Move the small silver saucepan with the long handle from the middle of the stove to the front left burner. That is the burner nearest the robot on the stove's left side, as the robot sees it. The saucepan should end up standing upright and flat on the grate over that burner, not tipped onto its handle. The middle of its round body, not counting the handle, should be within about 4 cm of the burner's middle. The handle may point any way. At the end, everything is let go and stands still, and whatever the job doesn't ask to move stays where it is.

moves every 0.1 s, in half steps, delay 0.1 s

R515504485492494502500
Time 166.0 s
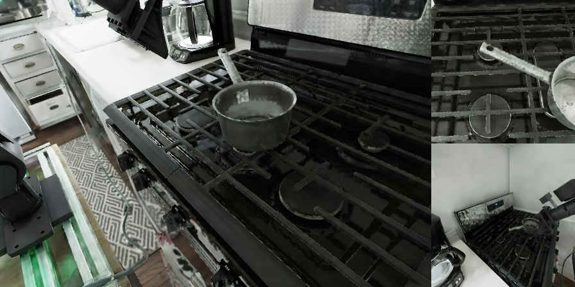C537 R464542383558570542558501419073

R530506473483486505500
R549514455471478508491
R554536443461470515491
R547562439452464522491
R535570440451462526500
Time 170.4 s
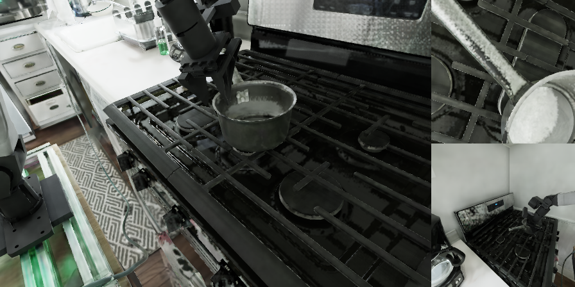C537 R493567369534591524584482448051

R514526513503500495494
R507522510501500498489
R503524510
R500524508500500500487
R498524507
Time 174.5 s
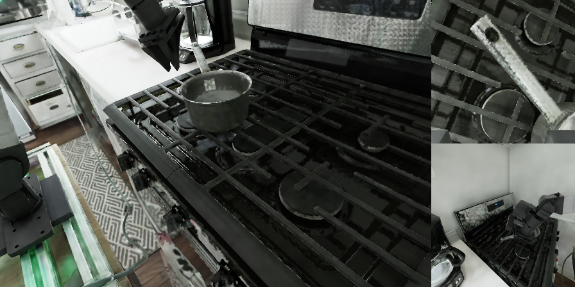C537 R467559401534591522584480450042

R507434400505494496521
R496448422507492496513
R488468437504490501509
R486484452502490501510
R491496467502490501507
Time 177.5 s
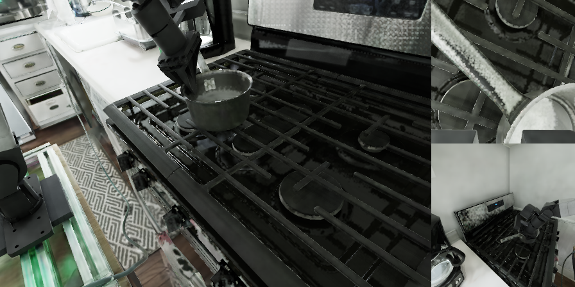C537 R477570390537590525585479451006

R490432507
R484404515
R473400537
R464404554504502491494
R459424560503504489494
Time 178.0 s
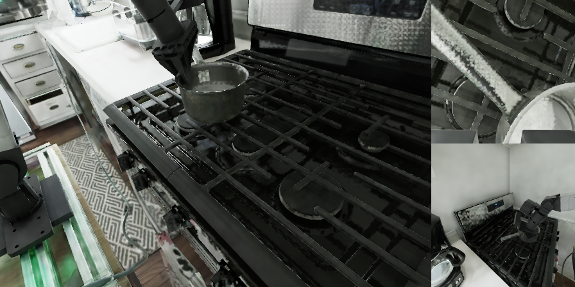C537 R473561393530591527587484454006

R457448554501506489494
R470464540499510488494
R482470532498514486494
R490468530499514484494
R497462526501512481494
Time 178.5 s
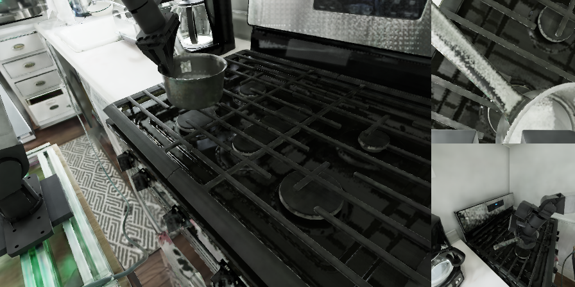C537 R462562403527593526589487456006

R506464519503510480494
R511466516503510480494
R514472513503510480494
R515476515503510480494
R513482515503508480494
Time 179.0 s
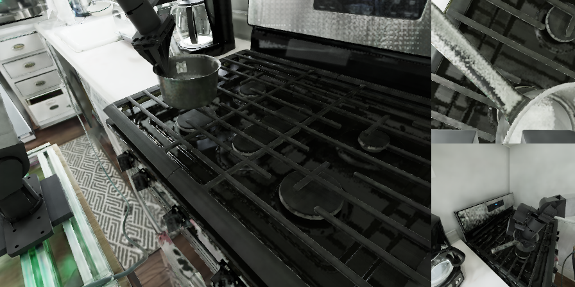C537 R460562405527593525588486454006

R513486517503508482494
R515484515503508482494
R518478513505508482494
R520472513507506479494
R522468512507506479494
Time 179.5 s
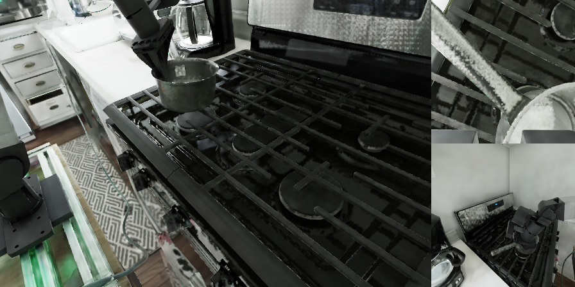C537 R459564405527593524588487454006

R520466513505506480494
R520464513505506480494
R520464511505506482494
R519466509506506484494
R518468505507504488494
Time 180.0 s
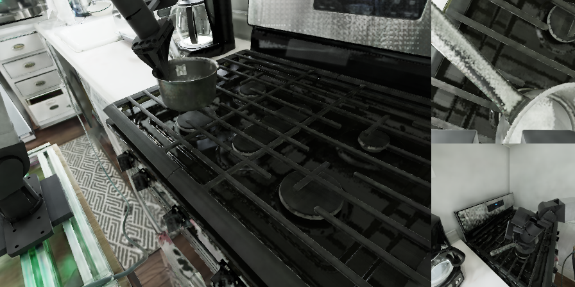C537 R460564406532592523586482453006

R514470504505502490494
R507474504507500494494
R503478503505500496494
R501484502
R498490501
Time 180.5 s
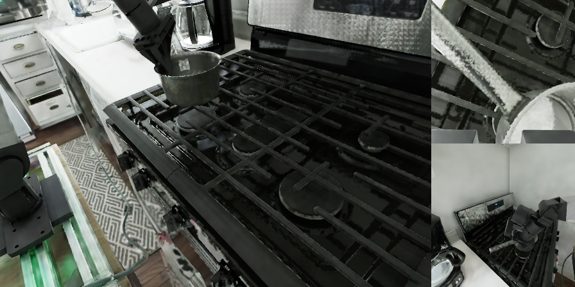C537 R462561407536590525585480451006

R498496499
R497502497
R497504497
R497504497
R497504497
R497504497
R497504497
R497504497
R497504497
R495504497
R495504497
R495504497
R497520497
R497536497
R495550497
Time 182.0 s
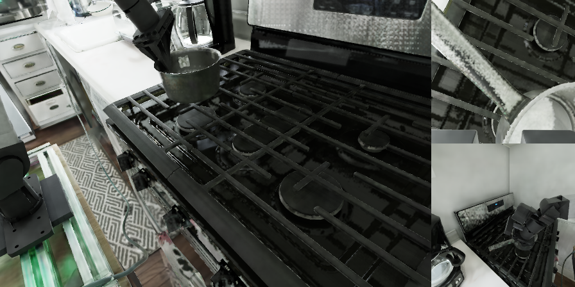C537 R461562407536590525585480451006

R498558501
R502550506
R508540512505500496494
R508532514507500496494
R508528514505500496494
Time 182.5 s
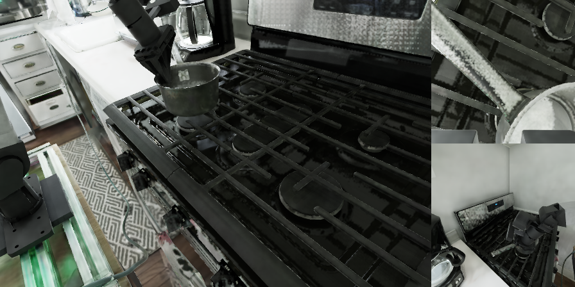C537 R460569406535591524585480451006

R505524511
R505524509
R504524505502500499525
R501522504500500500525
R501522504500500500523
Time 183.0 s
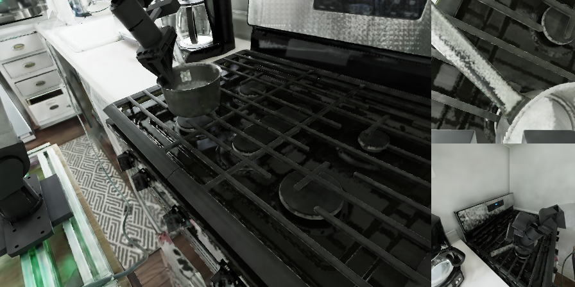C537 R462569407538589527584479451029

R495528497
R490534495493498506500
R489536491494498508500
R489532491494498508500
R493524496495498506500
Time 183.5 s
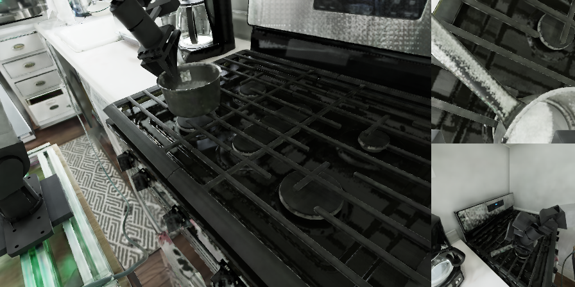C537 R462570407538589526584479450031

R488494495497498505509
R483468492497498505509
R473428485497498505523
R465386481499498504517
R466352483502498501526
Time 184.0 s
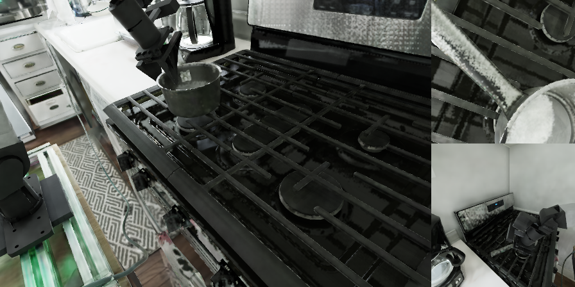C537 R460563406537590525585479451062

R465338481502500501514
R469384478499500502509
R469440473493502506500
R470488467488502510500
R475498472490502509500
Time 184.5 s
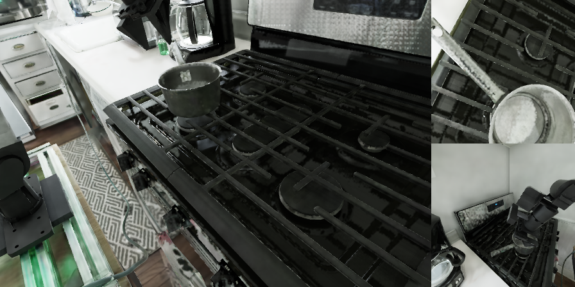C537 R459546406538588528585479452074

R482494480493502506500
R485492485497502505500
R489490491
R493488496
R496486501
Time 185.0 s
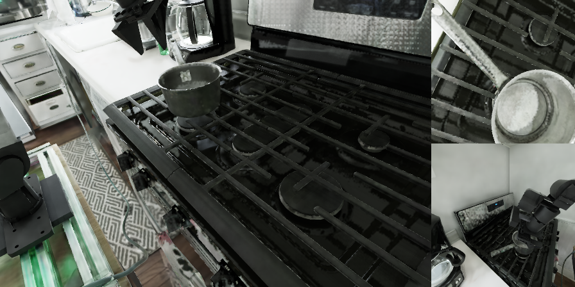C537 R457547403535590524585479452074

R499488504
R499488504
R501492504
R501496504
hold
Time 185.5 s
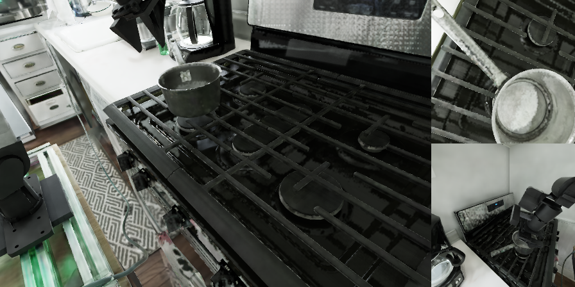C537 R456545403536590525585480452074

hold
hold
hold
hold
hold
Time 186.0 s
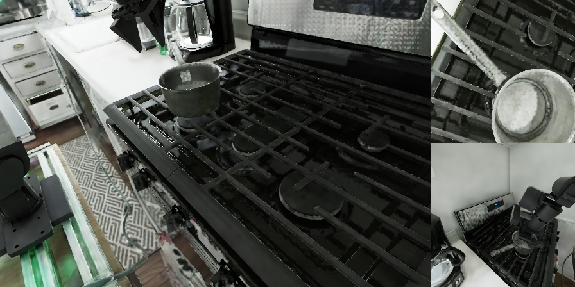C537 R456545403536590525585480452074

hold
hold
hold
hold
hold
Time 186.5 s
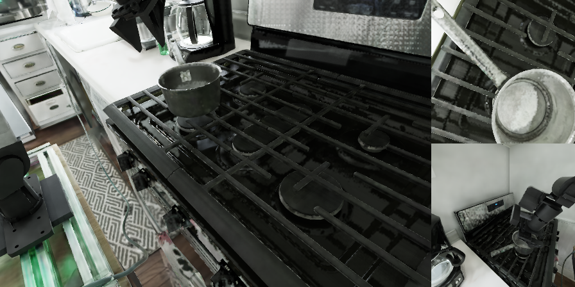C537 R456545403536590525585480452074

hold
hold
hold
hold
hold
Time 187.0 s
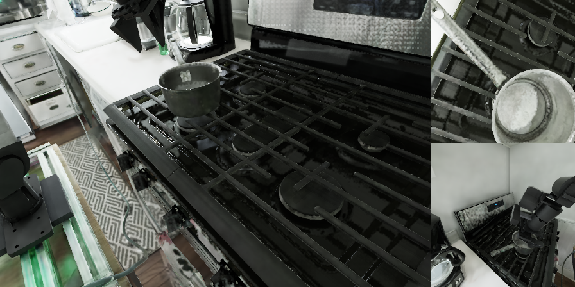C537 R456545403536590525585480452074

done
